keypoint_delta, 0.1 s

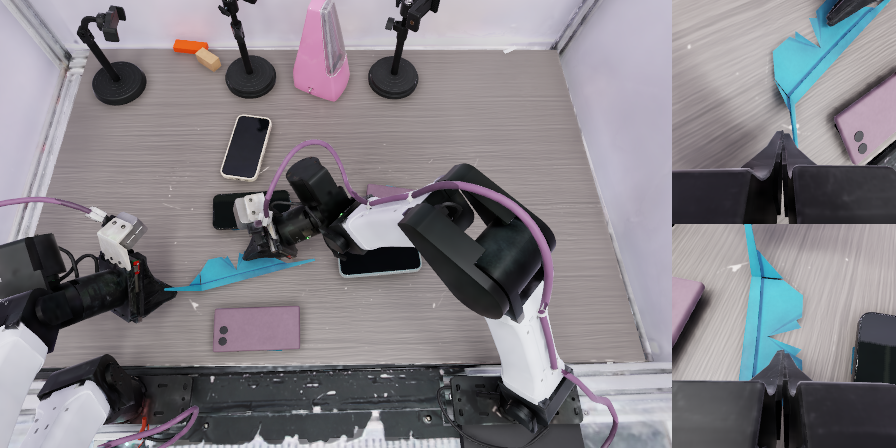R -148 687 224, -90 32 -29, -31 0 95, 0. L -270 656 152, 54 68 49, 83 -36 -42, 0. Camera 709, 1 92 38, 100 -1 0

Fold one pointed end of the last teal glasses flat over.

R502503499499504506500504506 L527501512489503509488503506
